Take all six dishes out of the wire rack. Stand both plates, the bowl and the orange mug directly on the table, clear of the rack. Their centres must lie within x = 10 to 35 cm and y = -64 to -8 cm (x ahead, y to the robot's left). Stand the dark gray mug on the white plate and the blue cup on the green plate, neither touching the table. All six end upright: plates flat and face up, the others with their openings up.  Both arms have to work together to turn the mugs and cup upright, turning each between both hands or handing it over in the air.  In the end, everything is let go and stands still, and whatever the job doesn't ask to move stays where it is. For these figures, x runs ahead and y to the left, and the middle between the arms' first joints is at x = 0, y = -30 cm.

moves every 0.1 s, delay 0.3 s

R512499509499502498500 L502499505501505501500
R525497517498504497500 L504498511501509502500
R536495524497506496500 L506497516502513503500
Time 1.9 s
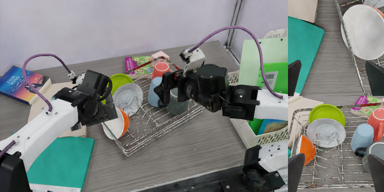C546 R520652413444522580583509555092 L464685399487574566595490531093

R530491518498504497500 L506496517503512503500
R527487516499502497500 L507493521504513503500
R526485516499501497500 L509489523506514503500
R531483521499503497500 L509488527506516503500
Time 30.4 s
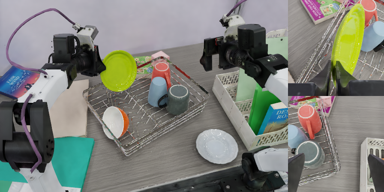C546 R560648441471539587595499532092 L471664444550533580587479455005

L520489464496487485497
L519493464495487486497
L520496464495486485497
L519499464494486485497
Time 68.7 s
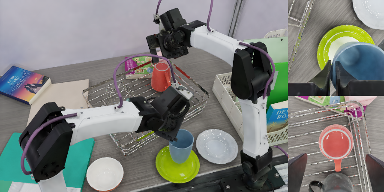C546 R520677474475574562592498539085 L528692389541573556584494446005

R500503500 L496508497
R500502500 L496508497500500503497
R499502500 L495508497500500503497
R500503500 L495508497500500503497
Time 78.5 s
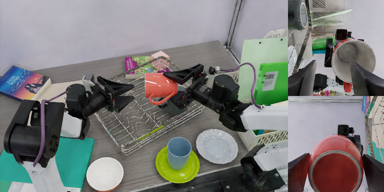C546 R522662424426503567504600499076 L494670422572501569497400504048

R500503501
R500503501
R500503501 L506503499
R500503501 L512505499499499501500
R500503501 L521505499
R500502501 L524503500
L521502503
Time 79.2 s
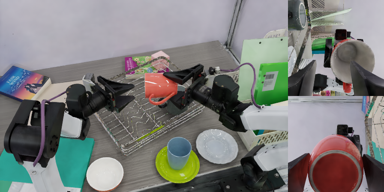C546 R521662423425504567504600499076 L495670422572500569497400504048

L512500505
L509498507501497501500
L508496507502498501500
L510495506
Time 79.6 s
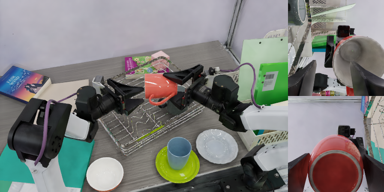C546 R521663423426505567505600498076 L504672420573502568498400506048

L511495506
L510492507503499501500
L510492508503498501500
L509492507503498501500
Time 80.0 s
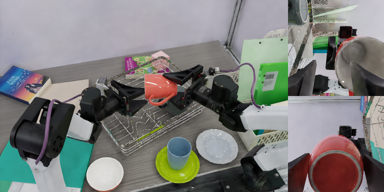C546 R521663423426505567505600498076 L506673420573503569498400506048

L507493507
L504494507
L501494508
L501494507
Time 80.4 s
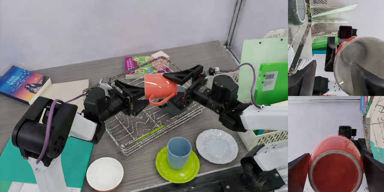C546 R521663423426505567505600498076 L509673420572502569498400506048

L501494507
L501494505
L500497503
hold
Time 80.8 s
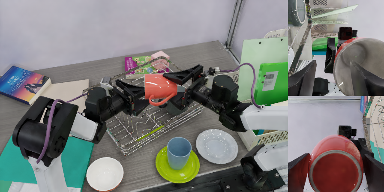C546 R521663423426505567505600498076 L509672421572502570498400505048

hold
hold
hold
hold
